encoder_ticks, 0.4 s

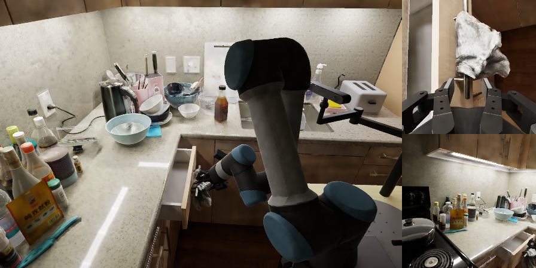R joints -217 -50 148 -219 -72 37, 468 -90 114, 58 -5 -81, -76 -38 -52, 42. Camera 102 535 808, 44 -73 -52, -85 -52 0
-423,1482,3729,-446,1233,2464,42

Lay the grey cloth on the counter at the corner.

-453,1416,3576,-99,1232,2376,42
